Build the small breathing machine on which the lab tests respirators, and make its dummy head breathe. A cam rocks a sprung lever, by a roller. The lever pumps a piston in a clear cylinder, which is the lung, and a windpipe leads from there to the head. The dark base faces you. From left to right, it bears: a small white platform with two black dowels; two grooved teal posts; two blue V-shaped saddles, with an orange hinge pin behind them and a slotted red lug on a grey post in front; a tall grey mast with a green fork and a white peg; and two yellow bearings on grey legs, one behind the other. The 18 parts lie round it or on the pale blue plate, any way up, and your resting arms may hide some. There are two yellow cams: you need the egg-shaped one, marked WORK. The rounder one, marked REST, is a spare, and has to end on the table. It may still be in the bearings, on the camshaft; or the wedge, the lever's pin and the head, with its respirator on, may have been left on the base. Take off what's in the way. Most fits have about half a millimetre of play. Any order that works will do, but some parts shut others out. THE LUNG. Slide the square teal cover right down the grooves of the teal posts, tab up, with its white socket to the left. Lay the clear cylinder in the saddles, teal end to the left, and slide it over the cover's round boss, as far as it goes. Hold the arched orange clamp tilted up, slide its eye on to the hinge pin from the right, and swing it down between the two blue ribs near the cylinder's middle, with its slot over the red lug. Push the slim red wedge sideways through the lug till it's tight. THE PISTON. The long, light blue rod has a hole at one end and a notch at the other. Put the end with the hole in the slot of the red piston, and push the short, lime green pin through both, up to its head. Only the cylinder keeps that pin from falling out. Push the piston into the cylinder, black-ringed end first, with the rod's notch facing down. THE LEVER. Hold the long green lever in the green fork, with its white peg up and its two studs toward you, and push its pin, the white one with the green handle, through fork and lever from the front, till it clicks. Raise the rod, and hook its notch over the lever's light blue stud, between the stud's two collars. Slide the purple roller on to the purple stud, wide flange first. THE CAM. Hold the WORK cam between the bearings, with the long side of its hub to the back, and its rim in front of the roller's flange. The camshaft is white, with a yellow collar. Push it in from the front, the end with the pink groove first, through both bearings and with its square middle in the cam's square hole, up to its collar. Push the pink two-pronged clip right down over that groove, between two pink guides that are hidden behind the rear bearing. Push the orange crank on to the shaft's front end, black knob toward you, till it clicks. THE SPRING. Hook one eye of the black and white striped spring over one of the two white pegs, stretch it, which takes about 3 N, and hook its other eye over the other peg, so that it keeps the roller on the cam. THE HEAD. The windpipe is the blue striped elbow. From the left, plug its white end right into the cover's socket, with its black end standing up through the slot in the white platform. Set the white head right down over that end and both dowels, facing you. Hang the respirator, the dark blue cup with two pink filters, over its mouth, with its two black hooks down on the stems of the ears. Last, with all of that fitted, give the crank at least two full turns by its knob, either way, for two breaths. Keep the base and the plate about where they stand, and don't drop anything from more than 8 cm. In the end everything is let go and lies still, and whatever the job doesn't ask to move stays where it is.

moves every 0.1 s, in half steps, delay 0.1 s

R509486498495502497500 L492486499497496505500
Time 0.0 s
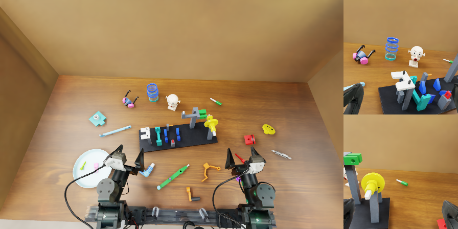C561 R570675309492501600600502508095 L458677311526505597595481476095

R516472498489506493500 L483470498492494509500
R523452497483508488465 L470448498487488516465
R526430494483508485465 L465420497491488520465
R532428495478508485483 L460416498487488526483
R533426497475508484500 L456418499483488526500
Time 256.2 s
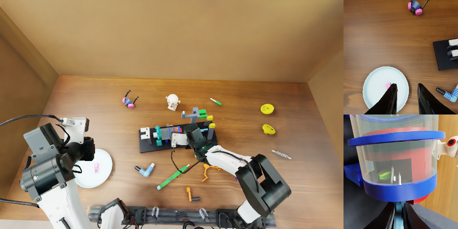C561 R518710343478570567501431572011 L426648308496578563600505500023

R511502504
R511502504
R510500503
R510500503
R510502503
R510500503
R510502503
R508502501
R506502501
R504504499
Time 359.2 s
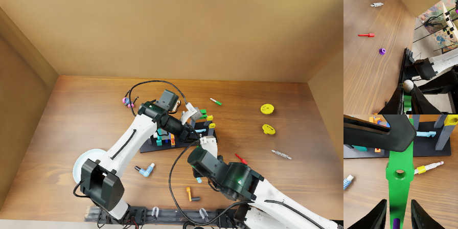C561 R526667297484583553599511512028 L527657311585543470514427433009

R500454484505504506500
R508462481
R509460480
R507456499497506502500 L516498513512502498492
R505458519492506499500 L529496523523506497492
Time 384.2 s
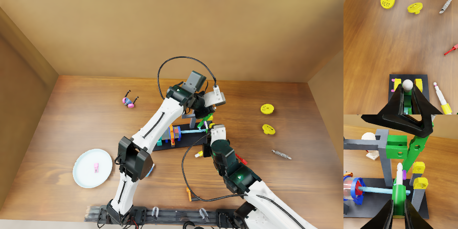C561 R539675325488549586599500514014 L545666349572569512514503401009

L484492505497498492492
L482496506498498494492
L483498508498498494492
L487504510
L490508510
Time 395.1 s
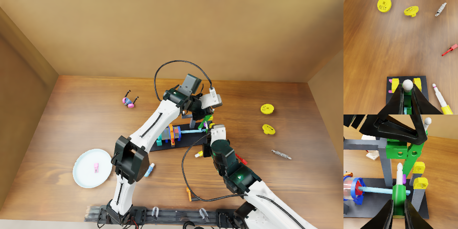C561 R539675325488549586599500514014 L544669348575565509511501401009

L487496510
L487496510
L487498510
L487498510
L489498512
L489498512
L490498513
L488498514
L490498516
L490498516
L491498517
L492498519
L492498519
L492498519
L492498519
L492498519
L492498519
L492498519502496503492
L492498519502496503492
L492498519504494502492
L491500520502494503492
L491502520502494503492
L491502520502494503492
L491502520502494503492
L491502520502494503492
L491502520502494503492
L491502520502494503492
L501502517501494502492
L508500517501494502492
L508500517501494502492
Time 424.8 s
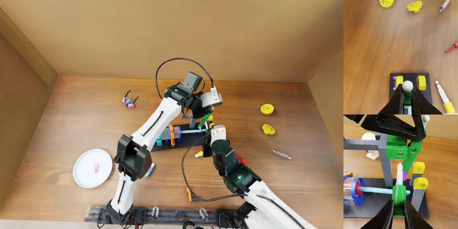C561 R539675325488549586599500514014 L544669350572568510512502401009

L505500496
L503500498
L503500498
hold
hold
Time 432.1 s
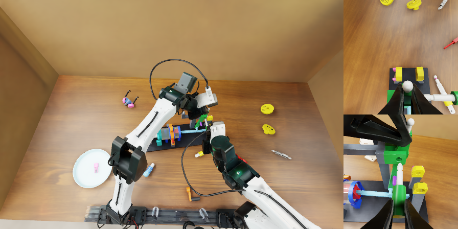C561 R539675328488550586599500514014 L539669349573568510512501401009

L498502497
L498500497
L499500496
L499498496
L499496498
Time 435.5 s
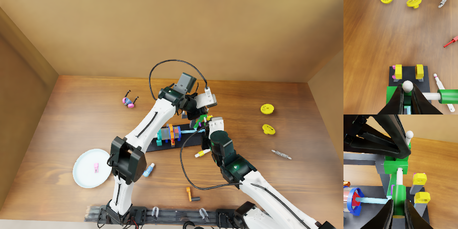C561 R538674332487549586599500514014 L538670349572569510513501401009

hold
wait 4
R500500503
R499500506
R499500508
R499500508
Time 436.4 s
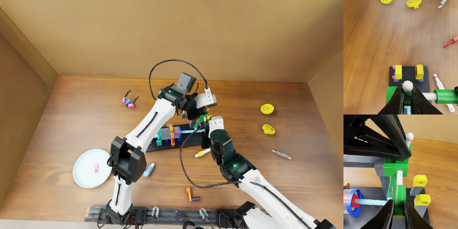C561 R538674334487549586599500514014 L538669349572568510512501401009

R497500510
R497500510
R499500508
R499500508
R499500506
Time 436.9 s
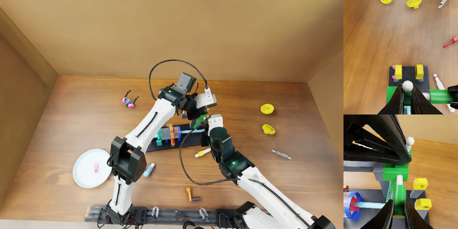C561 R538674335487549586599500514014 L538669349572568510512501401009

R500500503
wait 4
R499500506
R499500508
R497500510
R499500508
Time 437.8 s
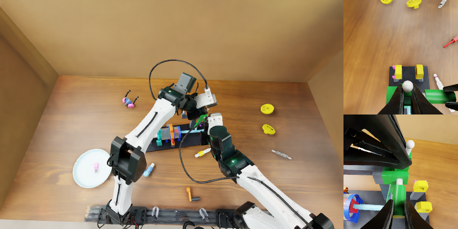C561 R538674337487549586599500514014 L538669349572568510512501401009

R499500511
R499500511
R499500511
R499500511
R499500508
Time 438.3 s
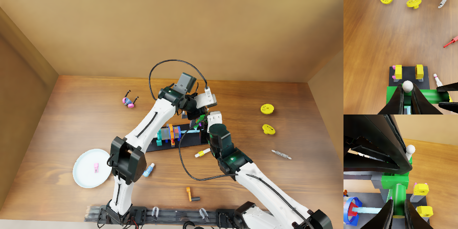C561 R537674339487549586599500514014 L538669349572568510512501401009

hold
hold
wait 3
R500500503498500501516
R500500503498500501516
R501500502498500501512
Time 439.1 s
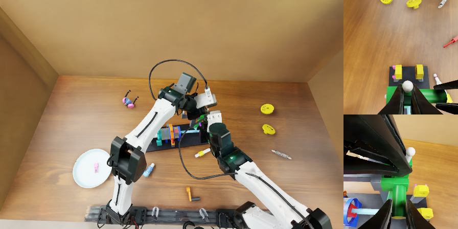C561 R537674340488549586599500514028 L538669349572568510512501401009

R499502496
R501502494
R501502494
R506508472496500498500
R513514452495500497500
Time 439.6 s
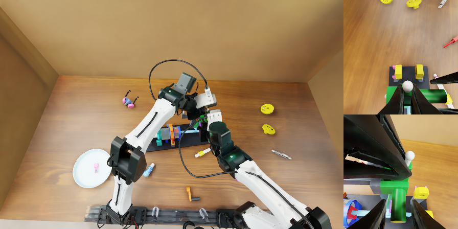C561 R537674340487550586599500514029 L538669349572568510512501401009

R513506446
R510506449
R506504452
R508504453
R512506473492502493500 L498500501500500500514
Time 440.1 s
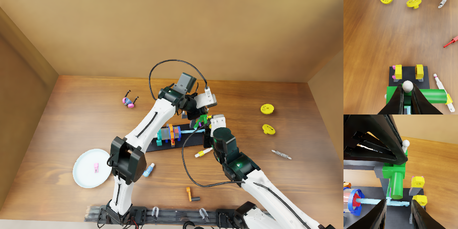C561 R539671331486551585599500516029 L538669349572568510512501401009

R515512493489502486500 L498500501500500500514
R525528496481500479500 L500500500500502500511
R531530494479496473500 L501498502
R543540484475494471500 L501496504
R543546481471492470500 L501496504
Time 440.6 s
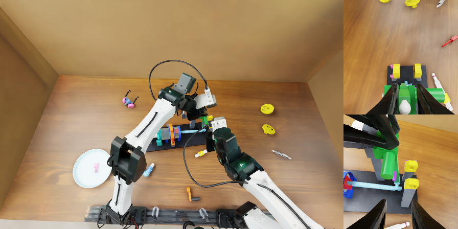C561 R545677328493564577598490517029 L538670348572569509512500401022

R547546478469490471500 L504496505
R548544477468490472500 L504496505
R549542474466488473500 L502496506
R546540474466486473500 L502496506
R544538472466482476500 L501498504
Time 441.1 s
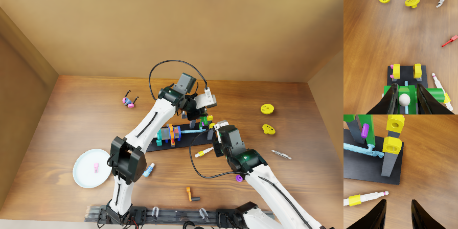C561 R556687322505582558594477525029 L538669348572568509512501401022

R543538474464482477500
R538532477465480482500 L488474502503498498500
R531528481469480486500 L477448500506498495500
R523522484474482490500 L468430502512496493500
R525524483470480491500 L460422501512496493500
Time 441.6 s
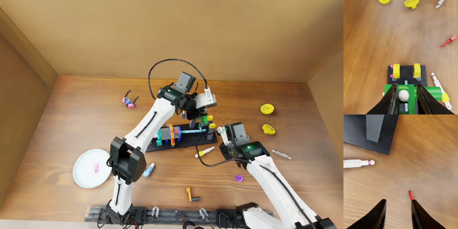C561 R565693317512592538589473538029 L537667348572568509512501401022

R529528482464478490500 L452418494511498494500
R535530483460476491500 L462422474513498507500
R533530484459474494500 L474430457518498519500
R533528487460474498500 L481468447516496530512
R531526488462474500500 L487504442516494536512
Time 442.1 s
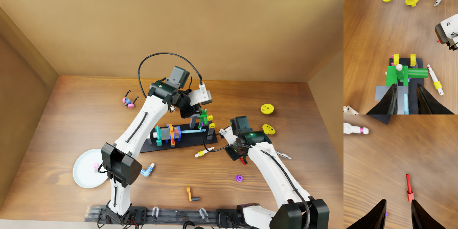C561 R573698313514598513583481553029 L530658343567573512513504401028

R524522491470476501500 L486526450512492534506
R537522489469478499500 L481550457514488540500
R555524482462480497500 L479558461518486542500
R567524475461486495500 L479562461525486544500
R570522470462490494500 L476562463529484546500
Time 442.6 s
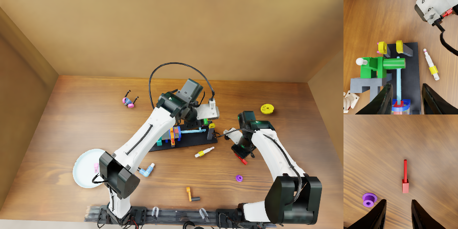C561 R582703311513599491578496562029 L531666332550585519510516402033

R554532475477492493500 L470566472533482545500
R539546482487492493500 L468570482536480543500
R519538482491492495500 L464572490538478541500
R510530471488494497500 L462570497541478539500
R506520475489494496500 L464572503538482539500
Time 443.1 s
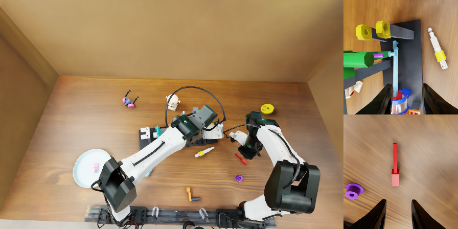C561 R589707310515598485577499564029 L531680327530589535507535407033

R505516478490496497500 L463574509534484537500
R505516478490496497500 L466576512531486536500
R504516479490498497500 L470584516533488538500
R504512482492498496500 L475590517535490541500
R503508490 L472568512527492534500
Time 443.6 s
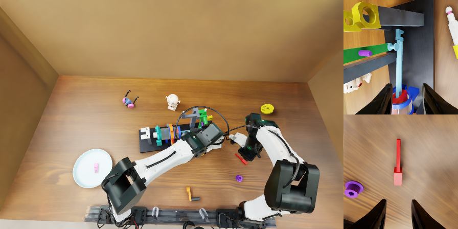C561 R590709308516597482576500565029 L531695329512582556502556417033

R501504494 L479546519526494530500
L490526526527496524500
L496526524526498523500
L491526520519498521500
L486522518512496516500
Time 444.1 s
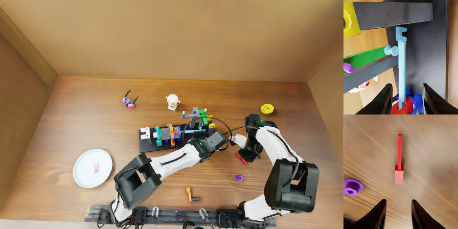C561 R590709307517597480576500566029 L532701333504575566496566425033

L482518516509496511500
L484518518507494509500
L482518519506494508500
L481520521506494508500
L479518522508494507500
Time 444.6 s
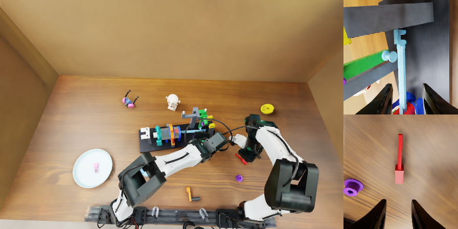C561 R590709307517597480576500566029 L533703334503574567493567426033

L478514517506494508500
L476514511505494509500
L476516509505492509500
L476514509503492508500
L476512509503492508500
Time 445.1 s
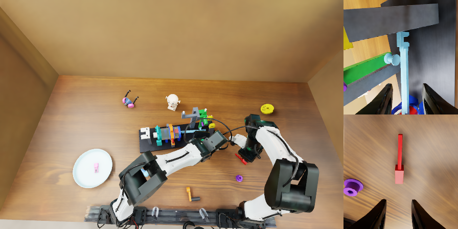C561 R590709307517597480576500566029 L533704335503574567493567426033

L476510509503492508500
L479510506503494508500
L484510502502496506500
L489508499
L492508499
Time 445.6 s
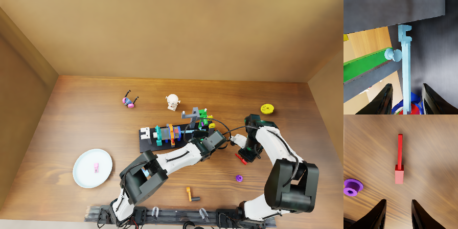C561 R590709307517597480576500566029 L531704337499572569493569428033

L496506498
L499504498
hold
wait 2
R499518498500502503500 L499524511500500497500
R496534495499502506500 L497544522501500494500
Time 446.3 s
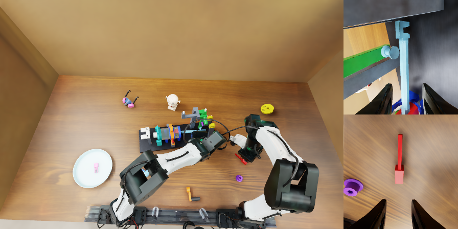C561 R590709307517597480576500566029 L530705337499572569493569428033

R496532495499502506500 L493546521
R498530494 L499534521497504500500
R499530498 L514514524501506494500
R503530495 L522502528502508493500
R505526493500500503500 L523498525501506494500
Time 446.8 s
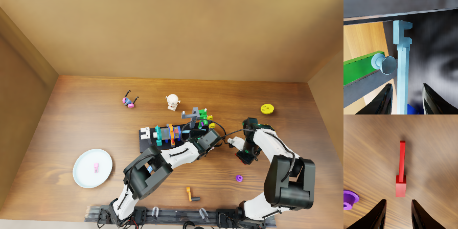C561 R590716306517597480576500565029 L529712342499570571497571430033

R506518498 L525492521501506494500
R504512499 L524488517501506494500
R504510499 L520484512502506493500
R504510499 L515488509501506494500
R504510499 L509492505499506496500
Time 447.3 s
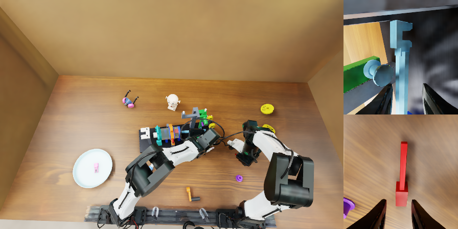C561 R591720305516597480576501565029 L529714344499570571497571430033

R504512499500500500500 L510494503498506497492
R504512499 L511494501498506497492
R503510500501500502496 L510494500498506497489
R503504500 L510494500499506498493
L510494500499506498500
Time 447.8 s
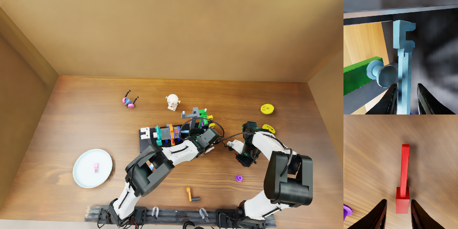C561 R591722305516597480576501565027 L529714345500570571497571430021

L510494500499506498500
L510494500
L508494501
R501500502503500500493 L507492502
R500500503502500499493 L505492503
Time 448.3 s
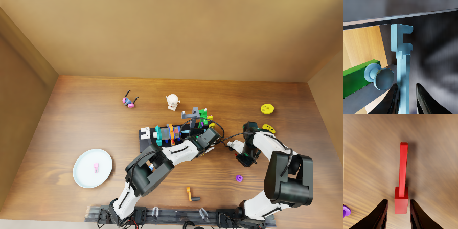C561 R591722305516597480576501565023 L530714345501571570495570429020

L504492502
R500496503 L504492502
R500496503 L502492503
R500498503 L502492503
R500498503500500500480 L502492503500500497481
R500498503500500500480 L502492503500498497481
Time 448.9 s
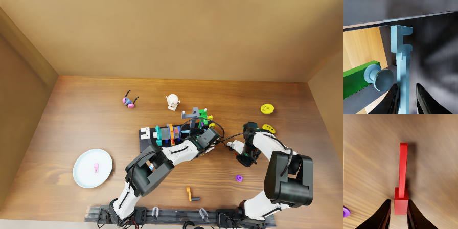C561 R591722304516597480576501565016 L530714345502571570494570429016

R501498504501500502489 L502496499500498497490
R501498504503500500489 L502496499500498497490
R501498504502500499489 L502496499500498497490
L502496499
L502496499
R501498504
R500498503
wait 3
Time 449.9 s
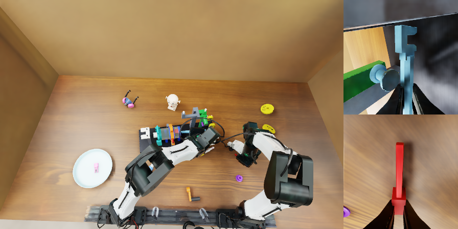C561 R591722304516597480576501565011 L530714345502571571495571429011

hold
hold
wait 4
R502460516507500499490
R506422526514500499490
R484416544523506507490
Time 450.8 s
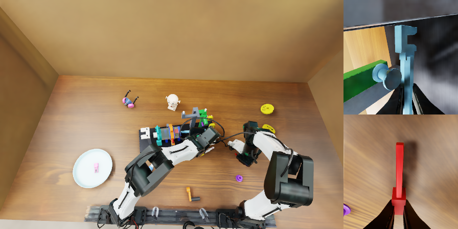C561 R592718306517597482576499565011 L530713345502571571496571430011

R460432549526508517490
R443456548522514528490
R432466549521516537490
R429466559525518541490
R426466564525520544490
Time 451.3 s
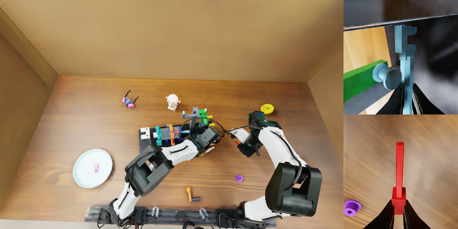C561 R586707317503600499582498557011 L530713345502571571496571429011

R423474561520518548490
R419482559516518549490
R418480557514516550490
R421480555511514550490
R437484540508510539490
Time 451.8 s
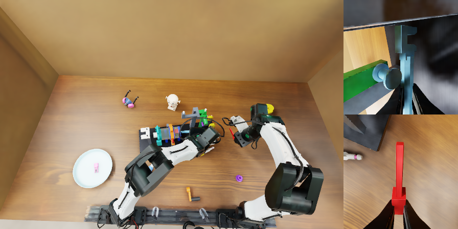C561 R575700329478597514587513547011 L530713345502571571496571429011

R443484535509506537490
R445486531506504533490
R448484531508504532490
R454488526505502529490
R455498518501504530490
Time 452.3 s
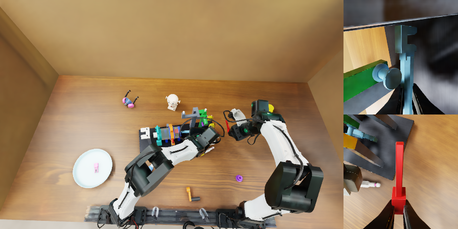C561 R568696335463590523586524544011 L530713345502571571496571429011

R458506515498504532490
R463512509497504528490
R467512506497502525490
R472508504497502522490
R473510501496500521490
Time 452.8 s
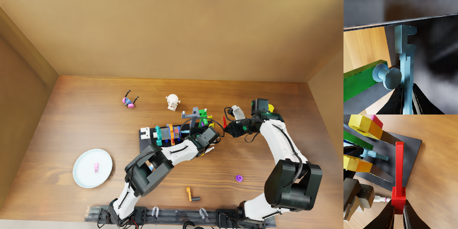C561 R564694339453584527584534542011 L530713345502571571496571429011

R473512501495500519490
R479516499495500517490
R482518496494500512490
R484518492493498511490
R487520490492498509490
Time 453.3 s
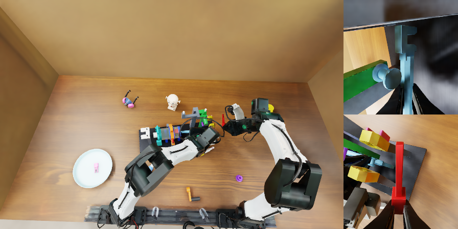C561 R562693340449581529583538542011 L530713345502571571496571429011

R487522490493498508490
R490522490492498506490
R490520490492498506490
R493514491495498504490
R495506494
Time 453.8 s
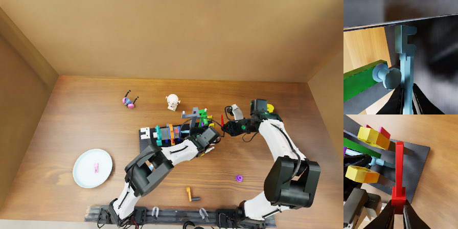C561 R561695340446580527581541541011 L530713345502571571496571429011

R498502497
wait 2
L500478500502500496490
L500456500503498490490
L500458500503498490490
L500464503503498490490
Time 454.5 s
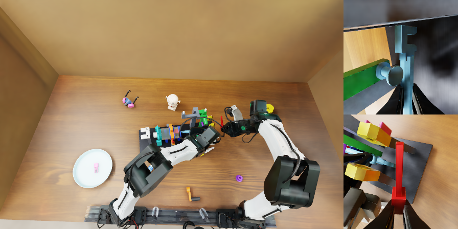C561 R560696339446580526581542541011 L530712345504571570497570429011

L495472504503498495490
L494474502
L494474502503498498490
L494474502
L487476506506496501490
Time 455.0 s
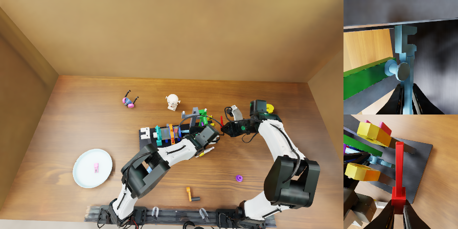C561 R560696339446580526581542541011 L531711345507573568499569427011

L479478506507496502490
L478480505507496502490
L480482503507496502490
L481482505507496502490
L482480504507496502490
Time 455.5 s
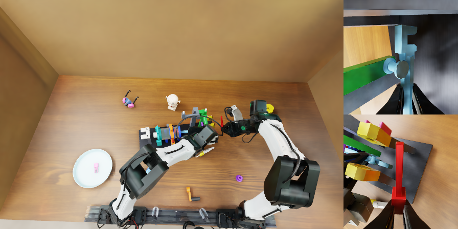C561 R560696339446580526581542541011 L529711344507573568499568427011

L481480505507496502490
L481480505507496502490
L481492505504496505490
L482500504504496505490
L484504505503496508490
